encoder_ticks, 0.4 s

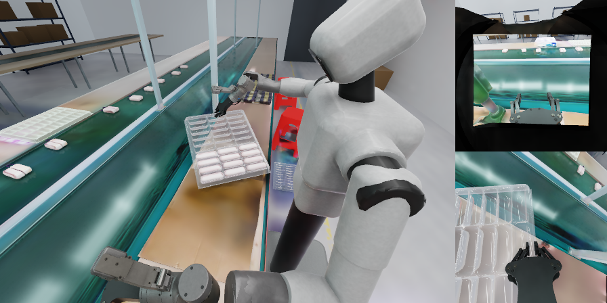R joints -6 71 7 -95 30 40 35, 493 -471 185, 67 11 -73, 46 -84 29, 12. L joints 4 16 -21 -111 -16 38 -8, 528 415 200, 96 11 -26, 11 -99 0, 72. Camera 212 481 684, 17 -77 -62, -98 -21 0
1984,2860,2133,972,2387,2501,2446,12,2089,2236,1809,787,1862,2475,1955,72

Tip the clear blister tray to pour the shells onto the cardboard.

2123,2866,2016,937,2358,2515,2456,0,2089,2236,1809,787,1862,2475,1955,72
